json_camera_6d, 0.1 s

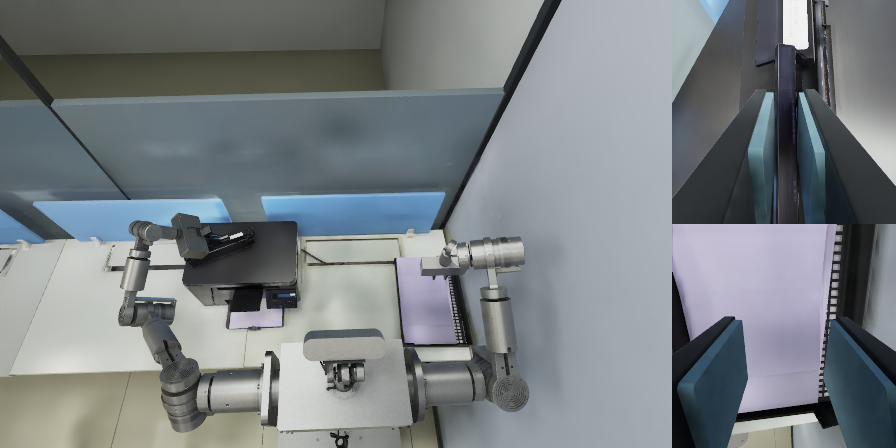R 394 196 1320, 14 44 89, 99 -5 -13, 33. L -442 57 1271, 53 15 83, 41 82 -41, 9. Camera 1447, 0 -53 -85
{"right": {"position": [0.394, 0.196, 1.320], "rotation": [0.013, -0.898, 0.440, 0.991, -0.048, -0.129], "gripper": 0.033}, "left": {"position": [-0.442, 0.057, 1.271], "rotation": [0.743, -0.554, -0.375, 0.406, 0.819, -0.405], "gripper": 0.009}}

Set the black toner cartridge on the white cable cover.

{"right": {"position": [0.394, 0.196, 1.320], "rotation": [0.015, -0.898, 0.439, 0.990, -0.047, -0.130], "gripper": 0.034}, "left": {"position": [-0.442, 0.052, 1.263], "rotation": [0.742, -0.555, -0.375, 0.407, 0.818, -0.406], "gripper": 0.000}}
